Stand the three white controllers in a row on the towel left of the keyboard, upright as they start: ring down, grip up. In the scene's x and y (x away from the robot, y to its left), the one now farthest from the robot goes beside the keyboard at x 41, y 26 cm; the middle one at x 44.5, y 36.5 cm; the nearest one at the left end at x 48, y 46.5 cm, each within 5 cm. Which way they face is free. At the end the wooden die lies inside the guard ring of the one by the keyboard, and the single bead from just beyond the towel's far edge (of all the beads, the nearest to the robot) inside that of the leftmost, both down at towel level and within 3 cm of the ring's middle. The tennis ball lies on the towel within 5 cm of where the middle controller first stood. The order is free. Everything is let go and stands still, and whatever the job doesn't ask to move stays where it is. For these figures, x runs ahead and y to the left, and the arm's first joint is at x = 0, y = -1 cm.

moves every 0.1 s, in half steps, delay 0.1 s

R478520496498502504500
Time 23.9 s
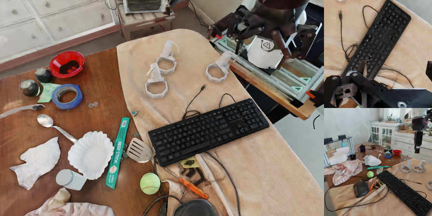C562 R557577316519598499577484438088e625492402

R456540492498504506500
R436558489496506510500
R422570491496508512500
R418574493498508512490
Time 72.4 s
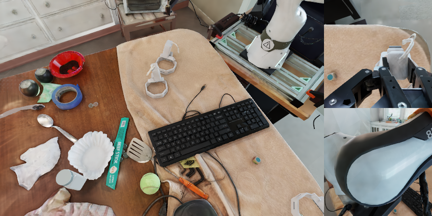C562 R614625240531592525540511409028e607522337

R524538466506498496490
R520520478506498496490
R518512484
R518506490
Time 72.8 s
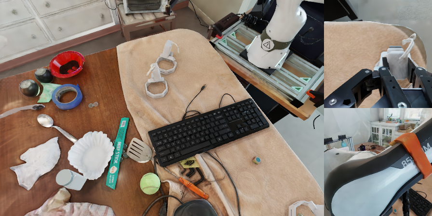C562 R614632237532591526540512409028e606529332

R518506494
R518506496
R518504496
R518506494
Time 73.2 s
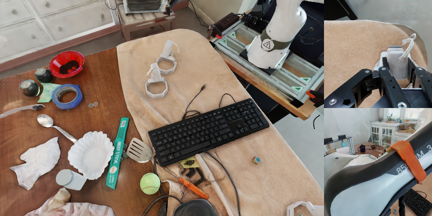C562 R614634237533591527540512409028e606530331

R516508494
R516512494
R516512494
R516512494
R516512494
R516512494
R516512494
R514510494
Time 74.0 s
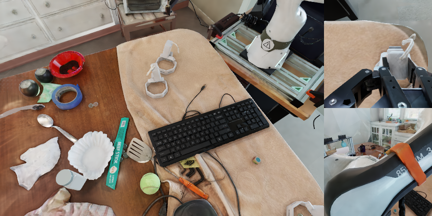C562 R615634237532591527540513409028e606531331

R510508494
R508508494
R508506494
R508506494
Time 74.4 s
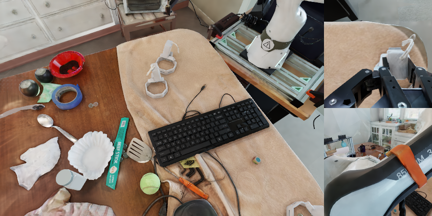C562 R616635237532591527540513409028e607531330

R506506496
R506506496
R504506496
R504502496500498500530
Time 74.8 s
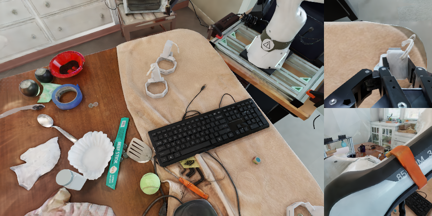C562 R616635236532591527540513409028e607531330

R504498496500498500530
R504496496500498500530
R504492496500498500521
R488450488500498500512
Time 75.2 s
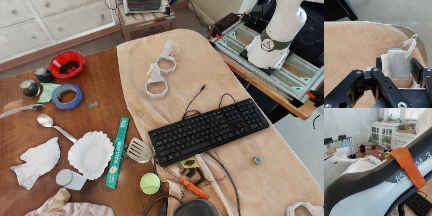C562 R616636236532591527540513409055e607532330

R470410482
R454400504500494500500
R442404530500492502500
R442422552500488502500
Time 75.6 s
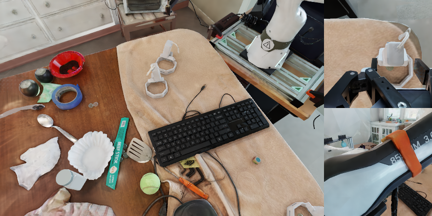C562 R610626234531591526540512409058e606530331

R441444578500484502500
R447460598498482502500
R451472614498482502500
R453478618496482504500
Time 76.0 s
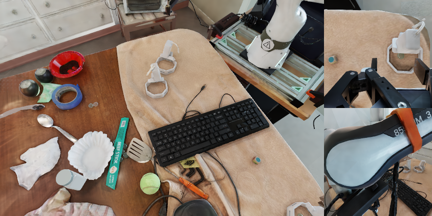C562 R601621241529592527544512411058e604524336

R453482620494482504500
R455482620494480506500
R455484622494480506500
R455484620492480506500
